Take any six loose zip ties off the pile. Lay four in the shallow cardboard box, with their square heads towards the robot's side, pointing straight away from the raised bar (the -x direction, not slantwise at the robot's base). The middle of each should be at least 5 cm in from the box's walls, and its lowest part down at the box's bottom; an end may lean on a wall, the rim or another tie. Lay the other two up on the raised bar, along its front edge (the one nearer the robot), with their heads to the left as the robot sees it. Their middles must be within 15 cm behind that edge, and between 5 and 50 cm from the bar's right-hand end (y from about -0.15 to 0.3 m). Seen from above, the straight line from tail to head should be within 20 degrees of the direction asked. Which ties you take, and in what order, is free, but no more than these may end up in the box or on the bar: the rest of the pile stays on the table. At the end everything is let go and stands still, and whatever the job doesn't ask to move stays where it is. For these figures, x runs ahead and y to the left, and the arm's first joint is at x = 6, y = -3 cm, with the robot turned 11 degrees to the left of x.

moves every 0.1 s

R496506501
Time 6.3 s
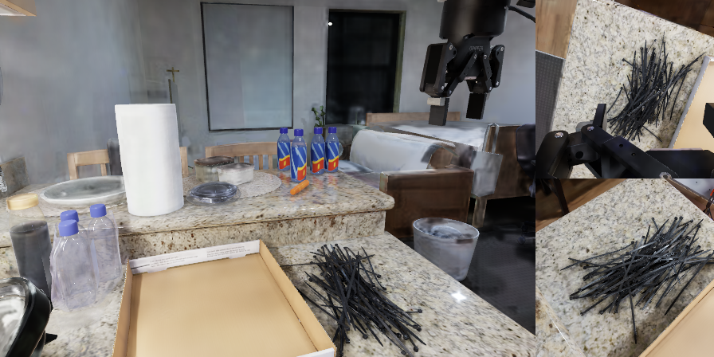C515 R569513369501600507414504450088e620460257

R493513502499501499500
R482531505497502499488
R472548507495503498488
R461567510494504498478
R454579512492505498487
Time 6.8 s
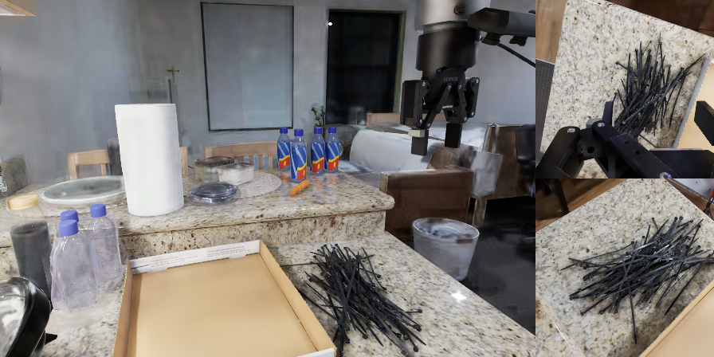C515 R562525370503600503413504451071e616456264

R451585513491506497476
R450586513491507497486
R450585513491507497476
R449585513491507498483
R449583514490507498479
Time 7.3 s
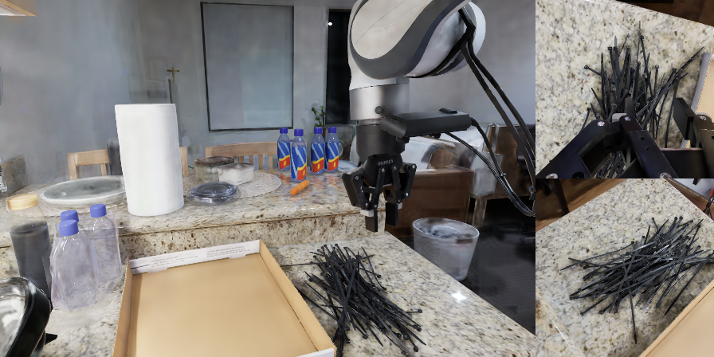C515 R545557374507599492410503456040e603448287

R448581515490507498488
R449574516491507498480
R450569516491506499489
R458552513493505500488
R467538511495505500500
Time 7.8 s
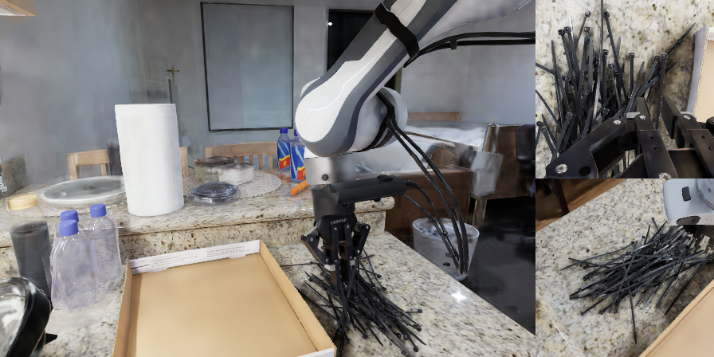C515 R531582378509598481408501461017e587449313

R478520508497504500500
R485507505499503501500
R490499503
R493496501
R495496499
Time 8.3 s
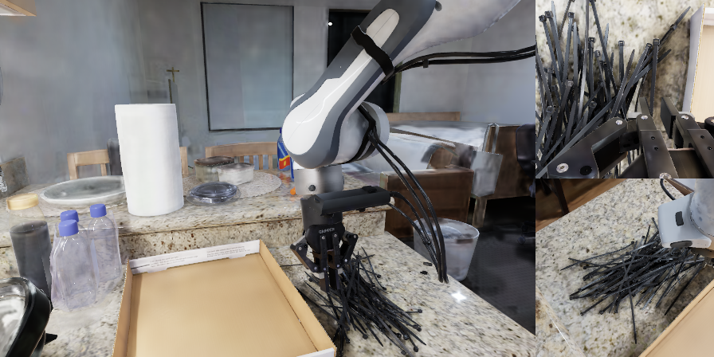C515 R527586380509597479407500462016e583452320

R496497498
R497498498
R498498499
R499498499
hold
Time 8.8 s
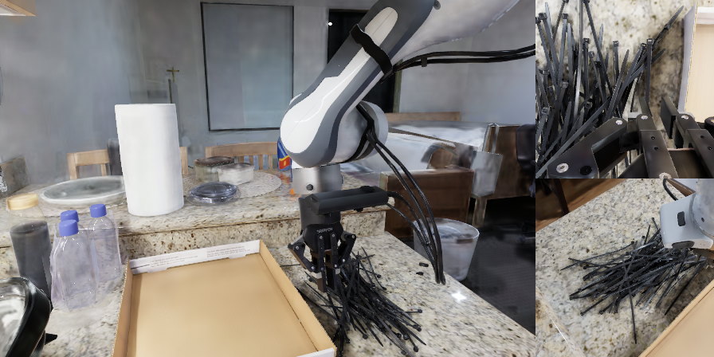C515 R526586380508597478407500464016e583452320

hold
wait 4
R502501499
R502501499
R502508497
R503514495
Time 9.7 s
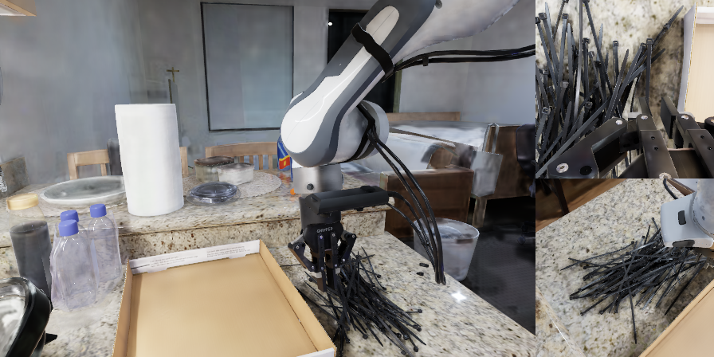C515 R526586380508597479407500464016e583452320

R503527492
R503538490
R502538491
R501535493
R500523498
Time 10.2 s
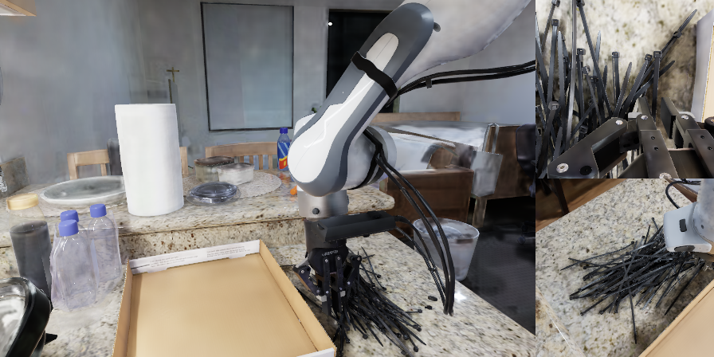C515 R528596376508598479407500464016e582453322

R498513501
R498507502
R497504503
R498504503
R498504503
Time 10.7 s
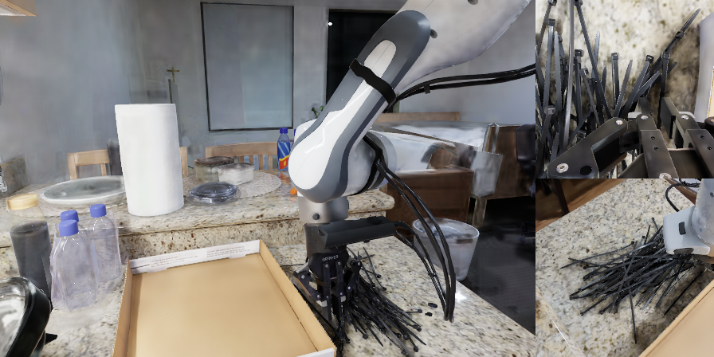C515 R528598376508597479407500464016e581453324

R498504502500499499484
R498504502500499499484
R498503503500499499487
R499502503
R500501503
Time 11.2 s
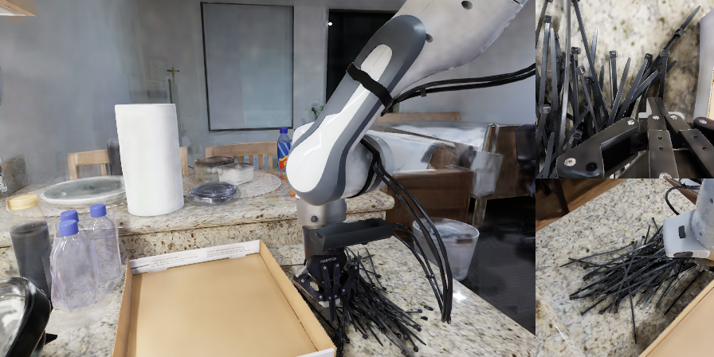C515 R527599376508597479407500463000e580454325

hold
R500492502
R500485503
R500467503506500502500
R501451502511500504500
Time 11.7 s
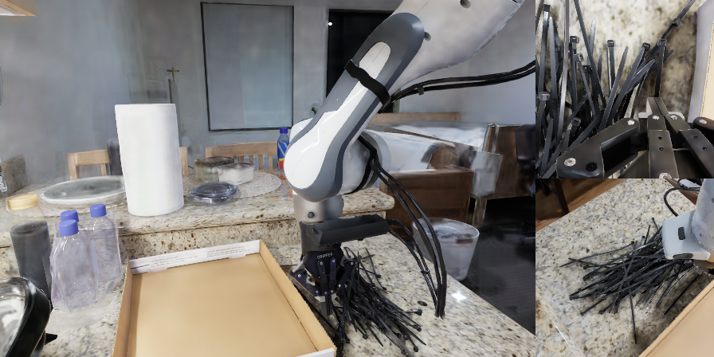C515 R525596379507598482407500463000e581454323

R504448499513500505500
R507452495514500505500
R510468491510500503500
R511483490506500502500
R510493491503500501500
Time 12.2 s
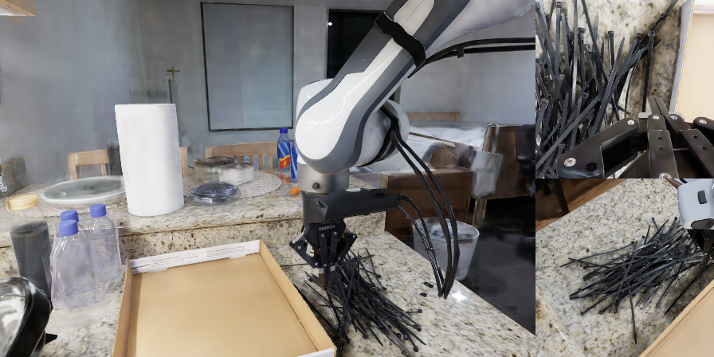C515 R525583380503600493407500463000e587449312

R509498493
R507499495
R506498495
R506497496
R504496497
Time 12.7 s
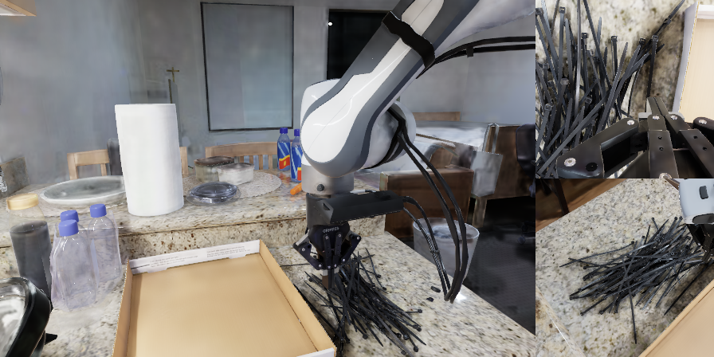C515 R526583378503600494407500463000e588449310

R503497498
R501498499
hold
hold
R498502501
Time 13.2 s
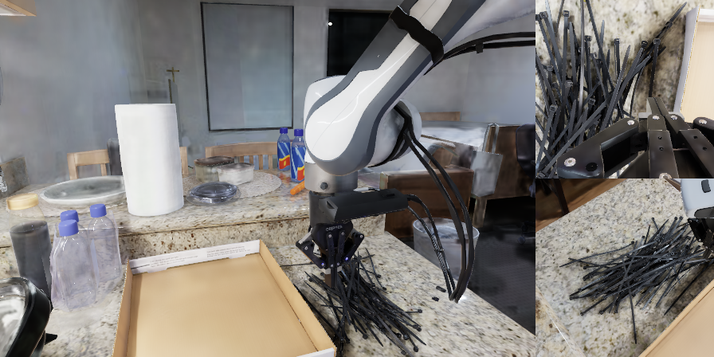C515 R527583378502600495407500463000e589448308

R498502501
R498502501
R498502501
R498502501
R498502501
R498502501
R499501501
hold
hold
R499499502
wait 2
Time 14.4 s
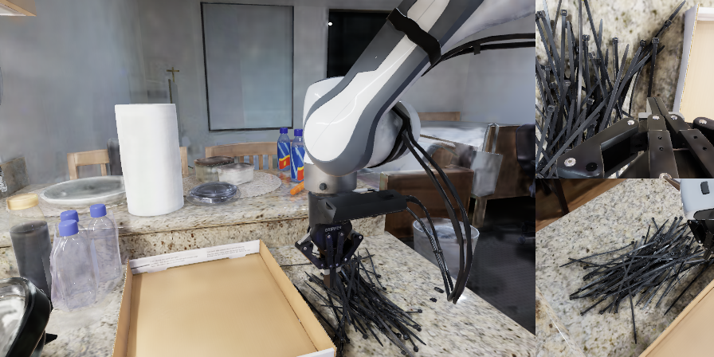C515 R526583378502600495407500463000e589448309

hold
hold
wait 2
R500506502498501501514
R498512504496502502505
R495527508492504504511
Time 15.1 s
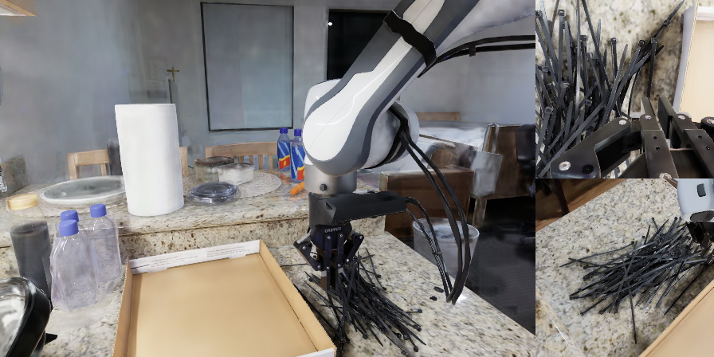C515 R526584378501600492407498464009e588449311

R492540512489505506500
R492548509491504505508
R493550506494503503500
R494541501498501501500
R494530498
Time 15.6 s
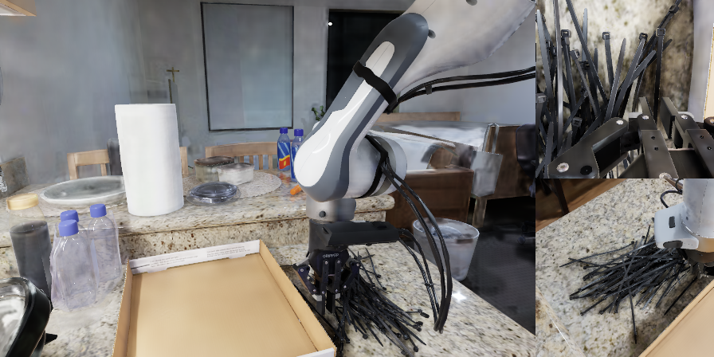C515 R525600380495598483405490469015e581453324

R495515498
R494505499
R494500498
R495498498
R495499497
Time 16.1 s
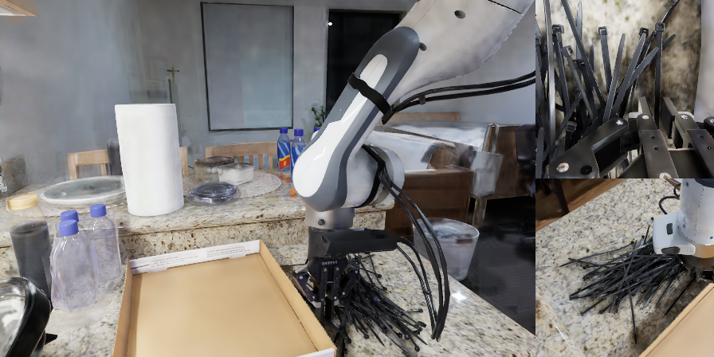C515 R525602381495598483405490469015e580455326

R496499497
R496499497500500501485
R498500498500501500485
R500500499500501500488
hold
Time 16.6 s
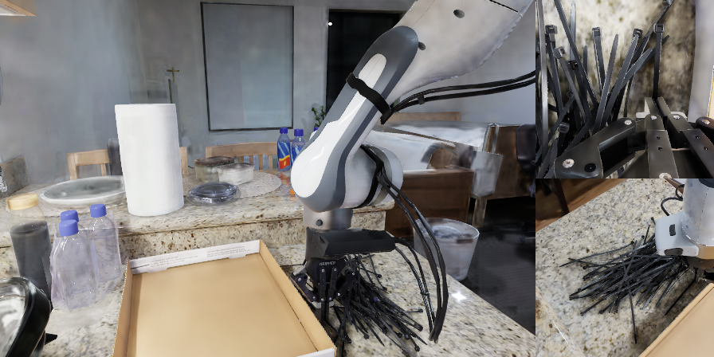C515 R524602380495598483406490469004e580455326

hold
hold
hold
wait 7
R501492500
R500485501
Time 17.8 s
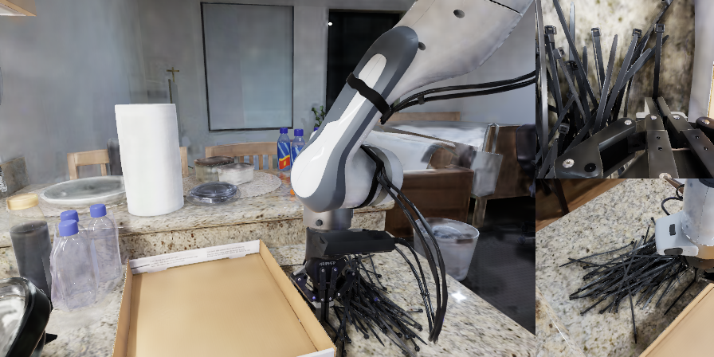C515 R524602380495598483405490469004e580454325

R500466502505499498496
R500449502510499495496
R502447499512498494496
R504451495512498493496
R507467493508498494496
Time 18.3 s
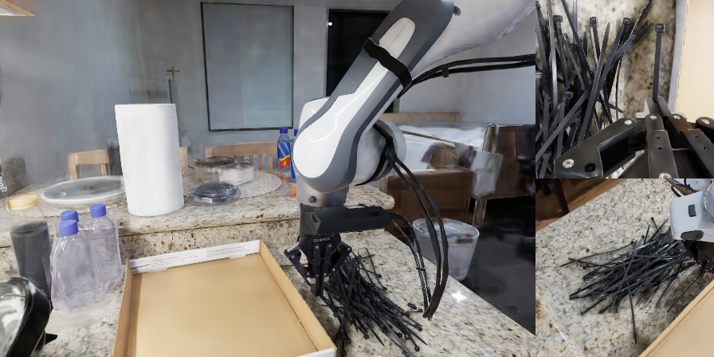C515 R521589382498600495405496468002e584451317

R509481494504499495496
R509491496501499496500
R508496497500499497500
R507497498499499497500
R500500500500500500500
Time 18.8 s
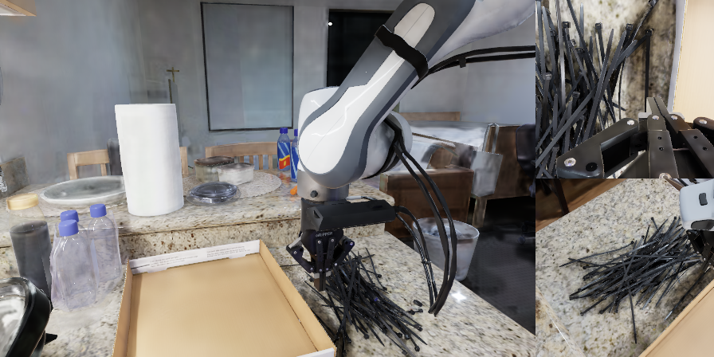C515 R522586381499600497405498468000e586449313

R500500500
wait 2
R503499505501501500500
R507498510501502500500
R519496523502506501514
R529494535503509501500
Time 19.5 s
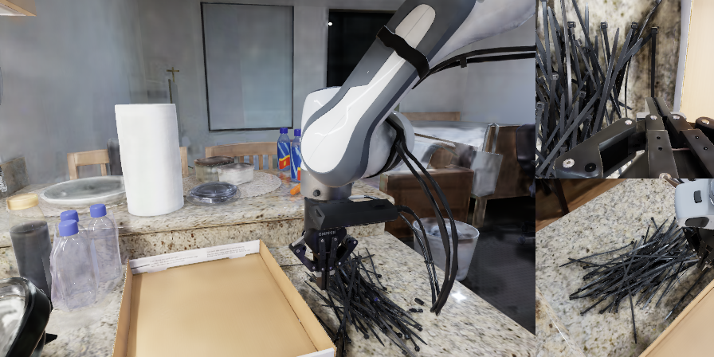C515 R525586383499600498404499472007e587449313

R542491550504513501500
R549490560505515501495
R553489566505517500500
R553489568505517500500
R551493568505517500507
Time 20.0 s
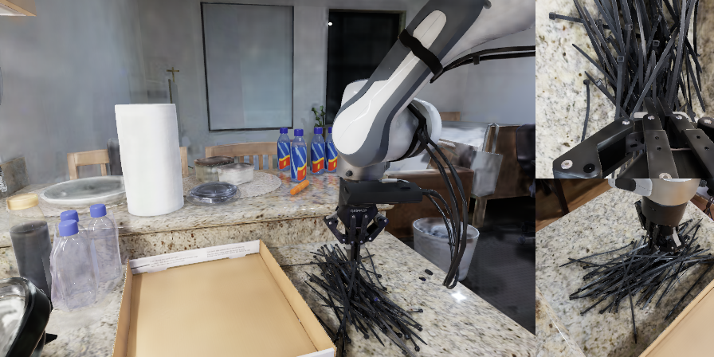C515 R545582403499600503400499492008e591449316

R550498568505518499507
R544507563504517499508
R539515559503515499500
R526520546503511499500
R516522535502508499500
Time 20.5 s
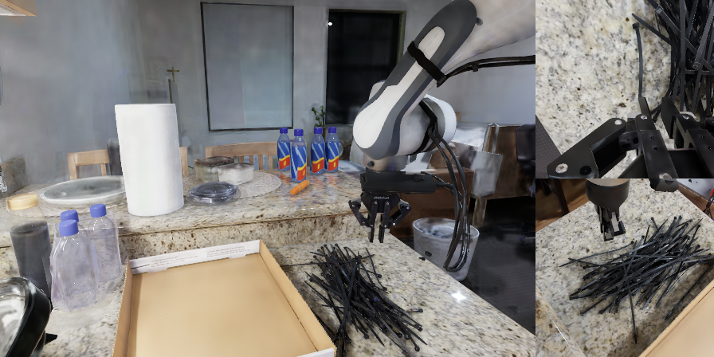C515 R562582421500600507401499512017e592451323

R506518523501504499500
R500512516
R499507513
R499504512
R500503511
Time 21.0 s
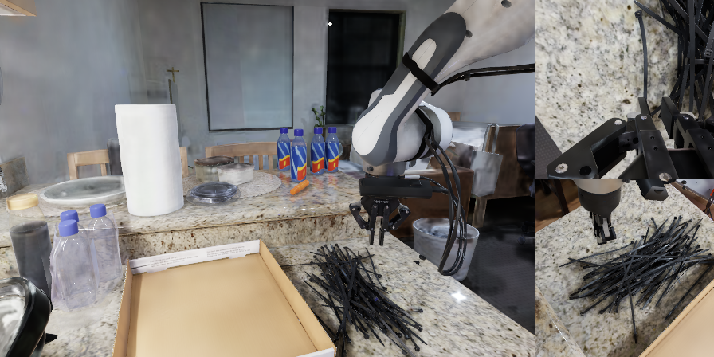C515 R563585424500600507401499515017e591453327

R500504510
R500504508
R501504506
R501503504
R501501502
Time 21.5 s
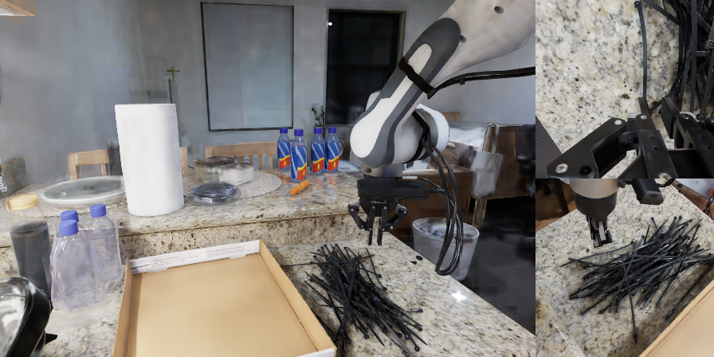C515 R563586426501600508401500515017e590454329

hold
hold
R500498498
R500499498
R500499498
R500499498
R500499498
R500499498
R500499498
R500499498
R500499498
R500499498
R500499498
R500499498
R500499498
R500499498
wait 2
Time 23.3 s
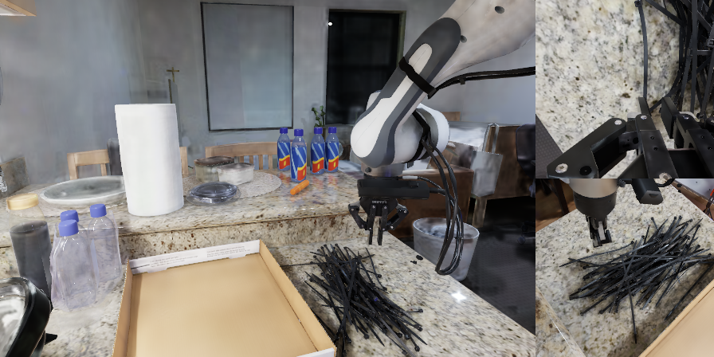C515 R563586426501600508401500515017e590454329

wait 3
R499505501
R499510502
R499524504
R499536507501500500500
R499544508
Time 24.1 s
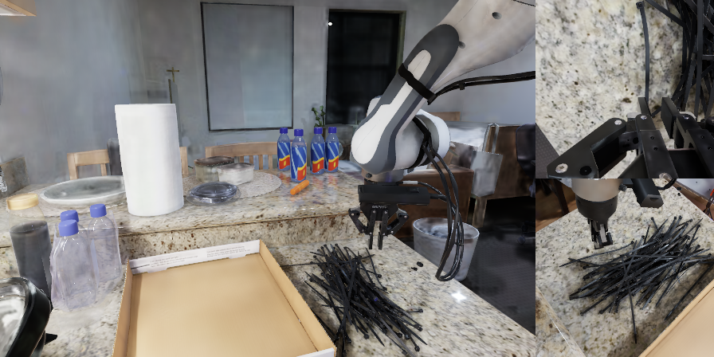C515 R563590426501600509401500515017e589455331

R499546509
R499538509
R499529509
R499518510
R499510510
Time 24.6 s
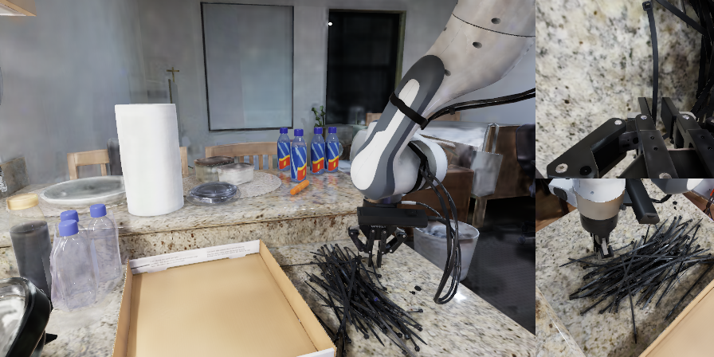C515 R563601426501600509401500514017e587458337

R499506510
R499505510
R499505509
R499506509
R499506508500500500483
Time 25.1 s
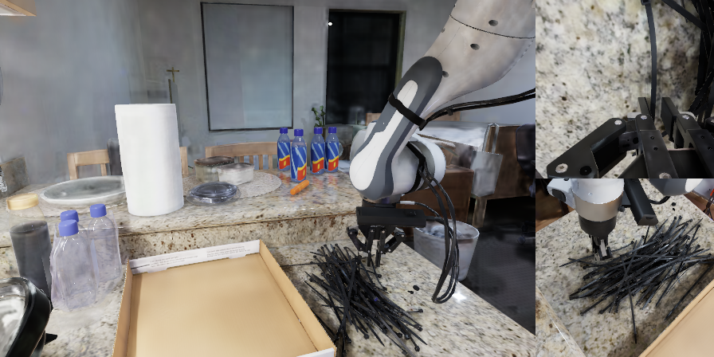C515 R563601427501600509401500514016e587459338

R500505506500500500483
R500504504500500500486
R501502502
hold
hold
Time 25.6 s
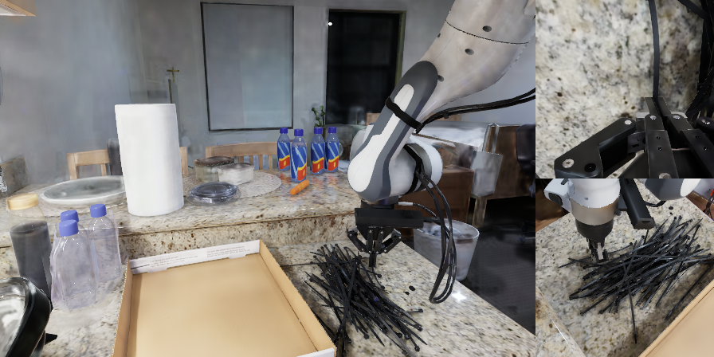C515 R563602429501600509401500515004e586460339

R500493498
R500485497
R500467496497500500496
R500449494495500500496
R501445493493500501496
R501448492493499501496
R500464490494499501496
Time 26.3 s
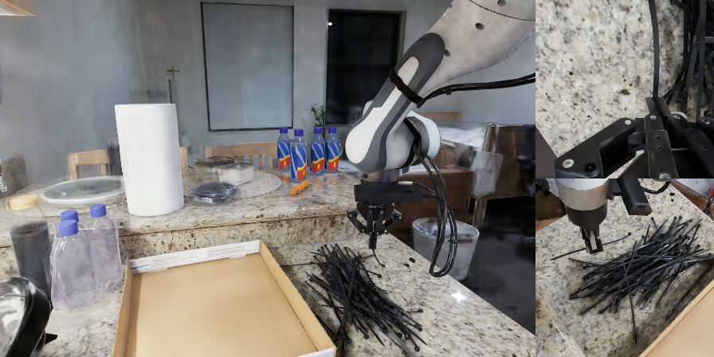C515 R563590430501600506401501515004e588457335

R500479489495499501496
R499490489496499501496
R499494489497499501496
R499494490497499501496
R499494490497499501496
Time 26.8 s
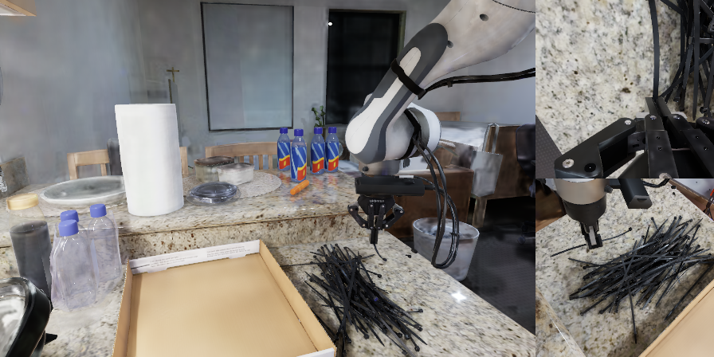C515 R563587429501600503401501515004e589456333

R499494492
R499494494
R499495497
R500497498
hold
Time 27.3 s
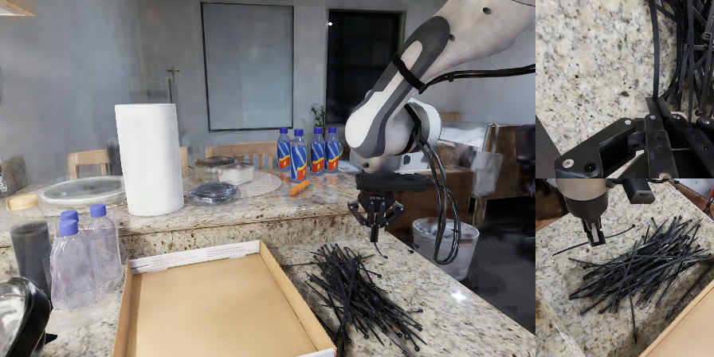C515 R563585428500600502401500514004e590455331

R501501499
R501502499
R500502499
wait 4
R494500498
R488499496501499500496
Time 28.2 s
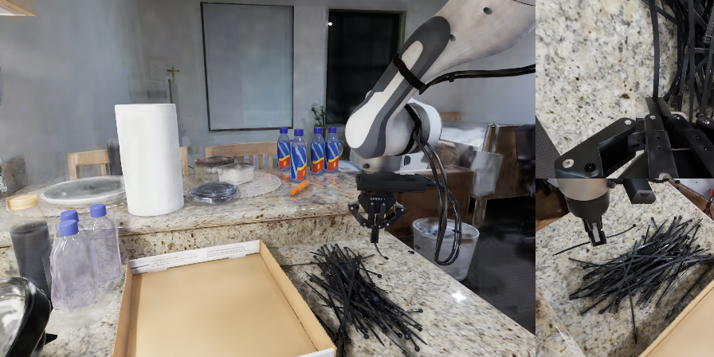C515 R562586427500600501401500514004e589455331

R471498489501497500496
R457496483501496500496
R439495475501495500496
R427493469501494500496
R422493466501494499496
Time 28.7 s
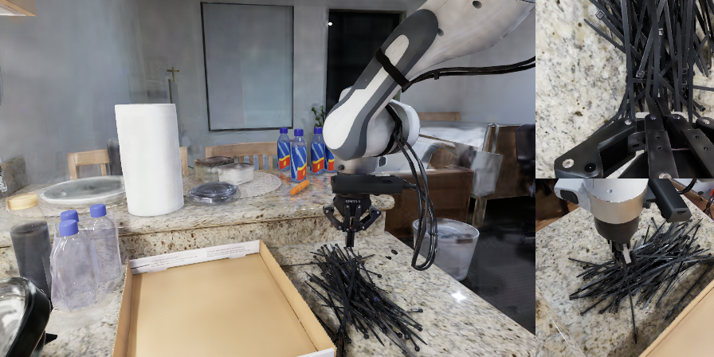C515 R543584420499600501400499505004e586454329

R421492465501494499496
R423492466501494498496
R425492469501494497496
R425492472501494497496
R423493474501494497496
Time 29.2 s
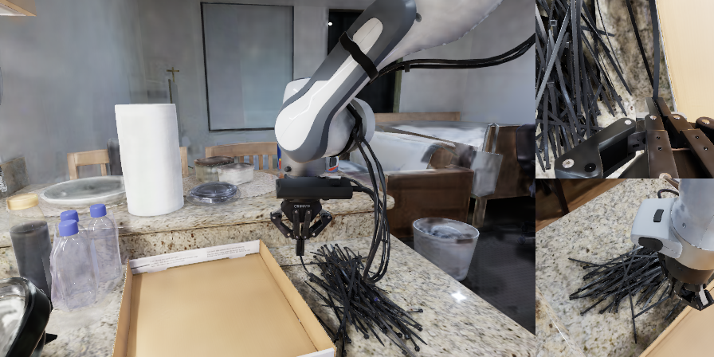C515 R513581404497600502400497495004e580454325

R422496475500494497496
R420499476500494497496
R419501477500495497496
R418502478501495497496
R422510480501495497496
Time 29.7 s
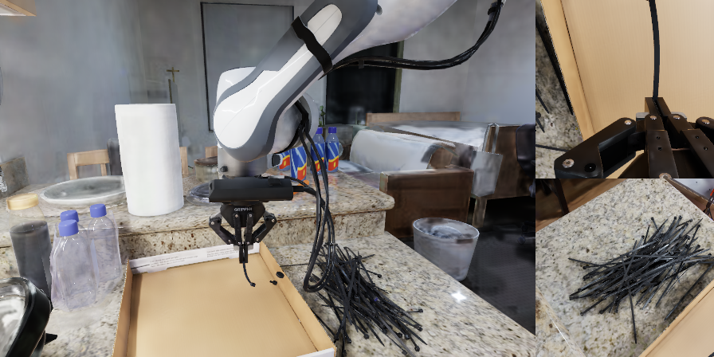C515 R483577391497600502401497484004e571458326

R426517483501495497496
R444532491500497497496
R460545499500499497496
R477557506501501497496
R486563511502502497496
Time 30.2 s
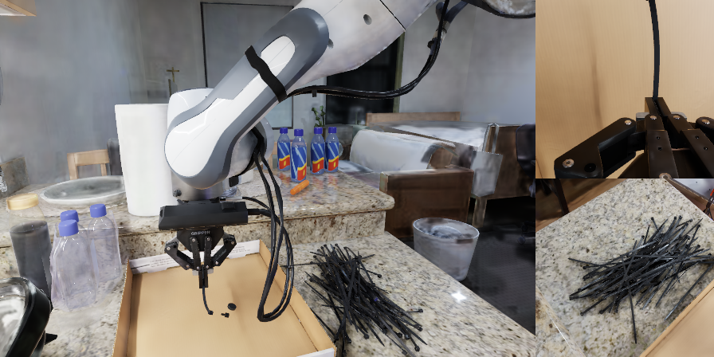C515 R468588384498600500402498479004e560466331

R490555512502502498496
R491544511503502499496
R492527510503502499496
R492515510504502499496
R493507509504502499514
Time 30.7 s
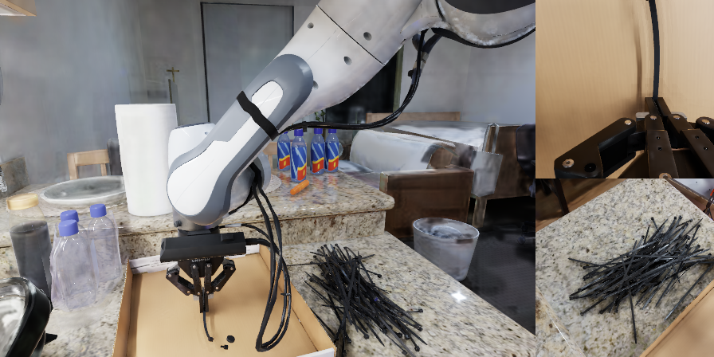C515 R467599385499600499402499479004e556472336

R493505509504502499514
R494504508504502499513
R496504508503502499500
R496504506
R497505505
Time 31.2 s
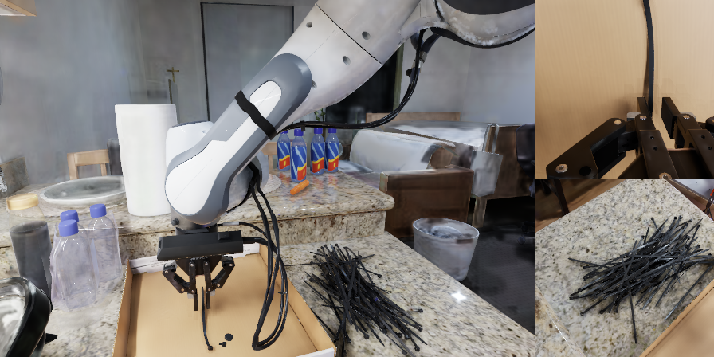C515 R466599386499600500402499479018e555472335

R497505505
R498506504
R498506504
R498505503
R498504503
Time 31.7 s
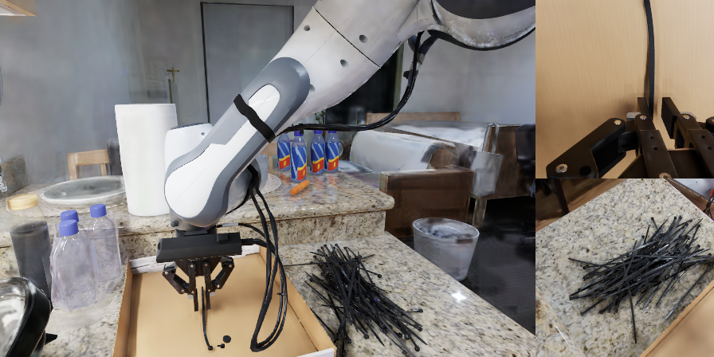C515 R466600387500600501402500480018e555473336

R498502502
hold
hold
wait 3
R501493499
R501486499
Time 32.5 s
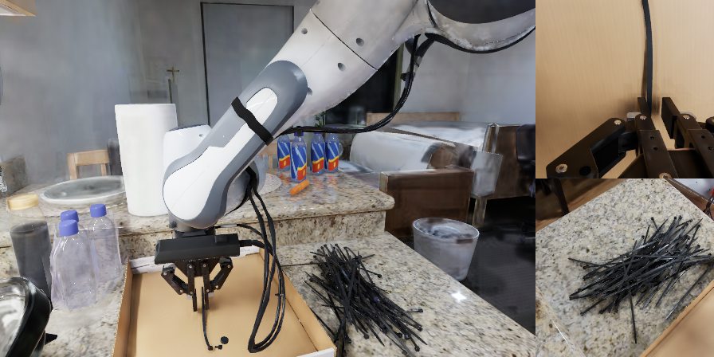C515 R465600387500600502402500481018e554473335

R503466499
R506447498
R521435498
R534430497499501499500
R559444497498502499500
